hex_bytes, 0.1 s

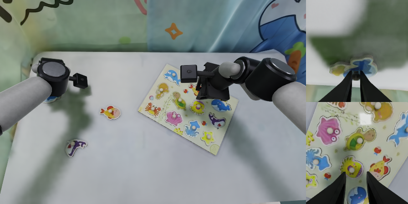R 175 511 240, -26 97 2, 4 -1 100, 28. L -320 590 265, -43 90 -9, 21 0 -98, 11. Camera 607, 6 93 38, 100 -6 0

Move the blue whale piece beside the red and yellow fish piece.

800800800800800800AF280D8457847F8806831FFF
